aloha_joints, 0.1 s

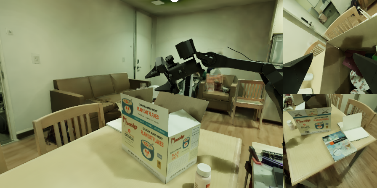R joints 15 115 122 -34 0 49, 560 156 338, 87 24 -44, -14 -72 -68, 86. Camera 231 753 448, 53 -82 -23, -84 -55 2
[0.270, 2.000, 2.137, -0.588, 0.000, 0.857, 1.00]

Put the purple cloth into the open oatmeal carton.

done
